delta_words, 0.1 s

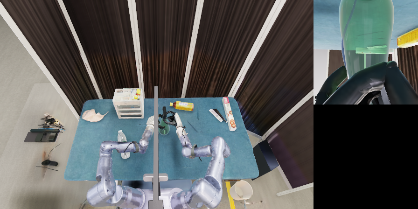R 38 1073 640, -93 -19 31, 31 1 95, 28, tips -18 92 116, -35 117 140, -30 78 86, -50 76 81, -58 75 62. L 32 1157 638, 86 49 14, -16 0 99, 57, tips 11 83 125, 25 132 144, 26 79 86, 39 79 72, 57 73 66. Camera 1310, -1 82 57, 100 1 0

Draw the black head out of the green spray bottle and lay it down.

R down 1 near 1 tipaway 1 ccw 9 tipright 1 close 28t500500500 L left 1 down 1 cw 10 close 46
